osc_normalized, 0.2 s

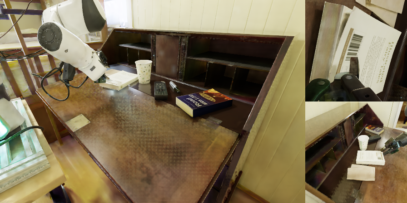R 420 1 66, 67 51 -55, 40 37 84, 52. Camera 88 -655 286, 61 63 -48, 72 -70 0

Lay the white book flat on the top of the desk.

[-0.026, -0.013, -0.059, 0.074, -0.027, -0.081, -0.18]
